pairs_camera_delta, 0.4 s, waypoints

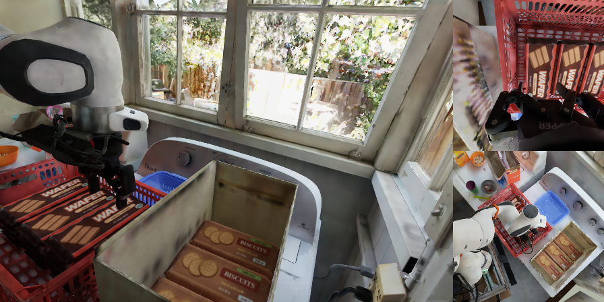R -264 109 495, -12 92 38, -88 -27 39, 88. Camera 482, 11 -92 -38

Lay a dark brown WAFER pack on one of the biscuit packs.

position x=-12 y=+53 z=+27 rotation rx=+0.2 ry=+0.8 rz=+0.1
